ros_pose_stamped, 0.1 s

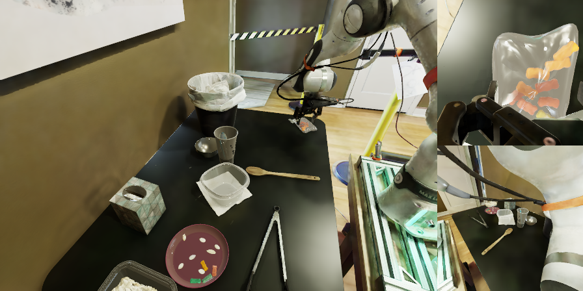R 309 -545 23, -1 3 -100, 82 57 1, 88. Camera 344 561 650, 33 -73 -60, -92 -39 -4
pose: {position: {x: 0.3094, y: -0.5449, z: 0.0228}, orientation: {x: -0.466, y: -0.885, z: -0.009, w: 0.010}}
gripper: {position: 0.0885}

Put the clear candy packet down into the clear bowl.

pose: {position: {x: 0.3133, y: -0.5572, z: 0.0046}, orientation: {x: -0.467, y: -0.884, z: -0.004, w: 0.002}}
gripper: {position: 0.0886}
